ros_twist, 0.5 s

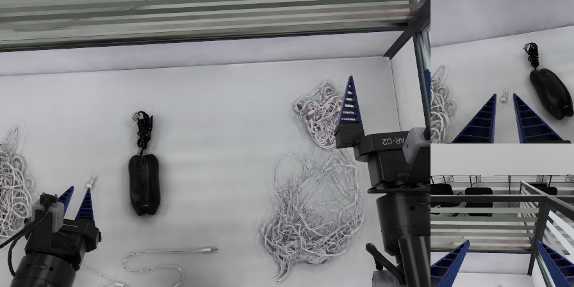R 400 -237 314, 100 3 -4, 3 -100 0, 103. L 297 249 73, 83 -18 -53, -21 -98 0, 28. Camera 191 15 1023, 19 -1 -98, -6 -100 0

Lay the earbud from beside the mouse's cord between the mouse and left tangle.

finished: true
